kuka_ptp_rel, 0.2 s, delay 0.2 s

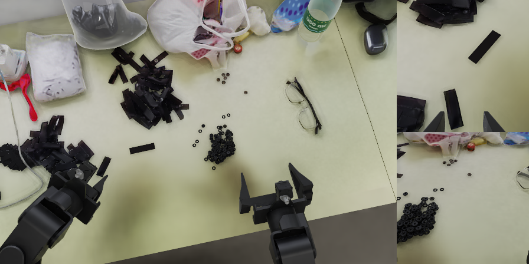R joints 4 5 -2 -106 -5 1 33, 442 -238 78, 93 -1 -36, -1 -100 1, 99. L joints 23 -16 -16 86 22 -34 -55, 513 106 77, 55 -50 -67, -74 -66 -13, 29. Camera 328 -66 926, 26 -6 -96, -21 -98 0

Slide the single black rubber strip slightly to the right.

L: PTP_REL {A1 9.18, A2 2.53, A3 -5.54, A4 -13.03, A5 2.38, A6 -9.16, A7 -1.30}
L: GRIP(29.7)
